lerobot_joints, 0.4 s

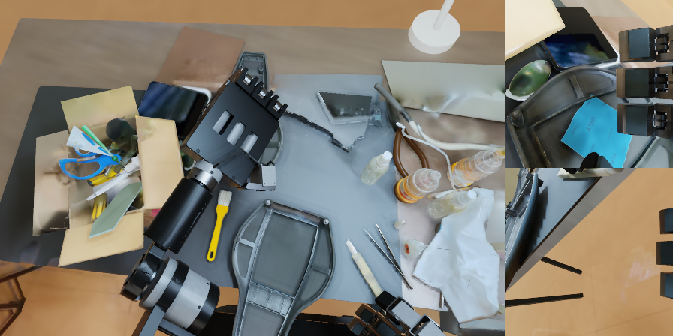R joints 101 -102 -108 -56 142 -81 -5, 344 -139 -24, 69 72 -12, 28 -10 96, 84, tips -110 -49 141, -138 -147 136, -112 -166 137, -87 -186 129. L joints -102 -100 -109 53 -127 -22 8, 617 129 61, 12 45 -88, 96 16 22, 30, tips -113 69 128, -101 103 130, -77 122 128, -54 140 120. Camera 387 39 613, 31 10 -95, 8 -99 -8
{"right_j1.pos": 100.6, "right_j2.pos": -102.0, "right_j3.pos": -108.4, "right_j4.pos": -55.8, "right_j5.pos": 142.4, "right_j6.pos": -80.6, "right_j7.pos": -5.4, "right_grip.pos": 74, "right_thumb_x.pos": -109.5, "right_thumb_y.pos": -49.0, "right_thumb_z.pos": 141.0, "right_index_x.pos": -137.7, "right_index_y.pos": -146.7, "right_index_z.pos": 136.4, "right_middle_x.pos": -111.6, "right_middle_y.pos": -165.6, "right_middle_z.pos": 137.1, "right_ring_x.pos": -87.4, "right_ring_y.pos": -185.5, "right_ring_z.pos": 129.0, "left_j1.pos": -102.4, "left_j2.pos": -100.4, "left_j3.pos": -108.5, "left_j4.pos": 53.1, "left_j5.pos": -126.9, "left_j6.pos": -21.5, "left_j7.pos": 8.1, "left_grip.pos": 26, "left_thumb_x.pos": -113.2, "left_thumb_y.pos": 68.8, "left_thumb_z.pos": 127.9, "left_index_x.pos": -100.9, "left_index_y.pos": 103.3, "left_index_z.pos": 130.4, "left_middle_x.pos": -77.3, "left_middle_y.pos": 121.8, "left_middle_z.pos": 127.7, "left_ring_x.pos": -54.0, "left_ring_y.pos": 139.5, "left_ring_z.pos": 120.0}

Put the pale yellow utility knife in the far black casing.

{"right_j1.pos": 96.5, "right_j2.pos": -98.5, "right_j3.pos": -110.2, "right_j4.pos": -68.4, "right_j5.pos": 147.1, "right_j6.pos": -84.2, "right_j7.pos": -18.1, "right_grip.pos": 60, "right_thumb_x.pos": -109.7, "right_thumb_y.pos": -55.4, "right_thumb_z.pos": 137.6, "right_index_x.pos": -127.2, "right_index_y.pos": -134.4, "right_index_z.pos": 137.2, "right_middle_x.pos": -101.6, "right_middle_y.pos": -153.0, "right_middle_z.pos": 137.4, "right_ring_x.pos": -77.7, "right_ring_y.pos": -172.5, "right_ring_z.pos": 129.7, "left_j1.pos": -100.8, "left_j2.pos": -97.9, "left_j3.pos": -93.3, "left_j4.pos": 66.1, "left_j5.pos": -119.0, "left_j6.pos": -4.7, "left_j7.pos": -10.2, "left_grip.pos": 26, "left_thumb_x.pos": -113.3, "left_thumb_y.pos": 69.5, "left_thumb_z.pos": 127.3, "left_index_x.pos": -101.1, "left_index_y.pos": 103.6, "left_index_z.pos": 130.6, "left_middle_x.pos": -77.4, "left_middle_y.pos": 122.0, "left_middle_z.pos": 127.8, "left_ring_x.pos": -53.8, "left_ring_y.pos": 139.3, "left_ring_z.pos": 119.9}
